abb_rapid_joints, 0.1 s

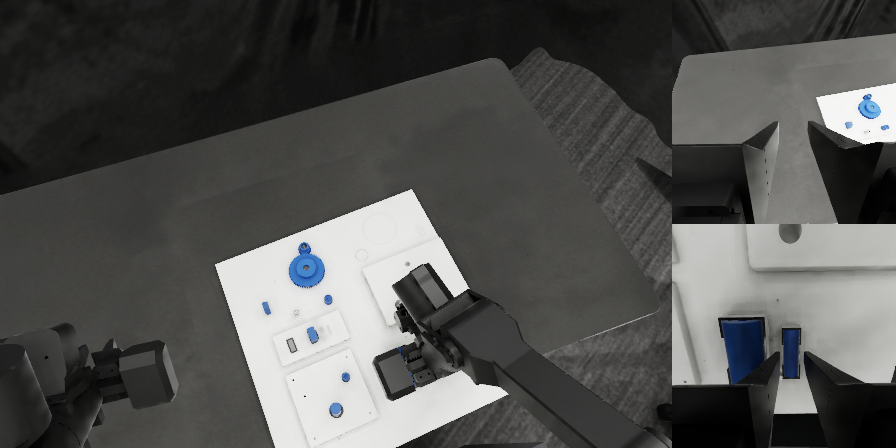R joints 11 85 46 -47 0 10, 236 -204 36, 7 0 -100, 2 -100 0, 22. L joints -11 74 71 -42 -3 -2, 359 188 249, 70 -8 -71, -14 -99 -2, 27. Camera 169 -34 789, 40 -14 -90, -36 -93 -1
T_ROB_R: MoveAbsJ [11.4,85.1,46.1,-47.1,0.5,9.9], vmax, fine, tool0;
T_ROB_R: g_MoveTo 21.7;
T_ROB_L: MoveAbsJ [-11.5,74.2,71.0,-42.2,-3.3,-1.6], vmax, fine, tool0;
T_ROB_L: g_MoveTo 26.5;

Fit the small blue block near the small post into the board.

T_ROB_R: MoveAbsJ [9.4,80.5,49.0,-53.1,0.5,8.0], vmax, fine, tool0;
T_ROB_R: g_MoveTo 50.9;
T_ROB_L: MoveAbsJ [-20.5,80.6,70.6,-39.5,-5.6,-3.6], vmax, fine, tool0;
T_ROB_L: g_MoveTo 25.5;
